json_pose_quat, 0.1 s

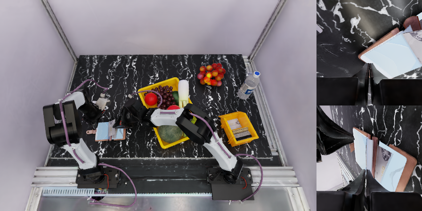R 246 247 45, 18 81 -56, 7 -57 -82, 0. L 253 360 15, 1 -18 -98, -54 -83 15, 0. Camera -172 14 963, 50 1 -86, 0 -100 -1
{"right": {"position": [0.246, 0.247, 0.045], "rotation": [0.462, -0.882, 0.012, -0.094], "gripper": 0.000}, "left": {"position": [0.253, 0.360, 0.015], "rotation": [0.085, 0.956, -0.280, 0.028], "gripper": 0.000}}

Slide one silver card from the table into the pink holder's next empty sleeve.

{"right": {"position": [0.246, 0.245, 0.048], "rotation": [0.461, -0.882, 0.012, -0.096]}, "left": {"position": [0.254, 0.358, 0.015], "rotation": [0.089, 0.955, -0.281, 0.031]}}
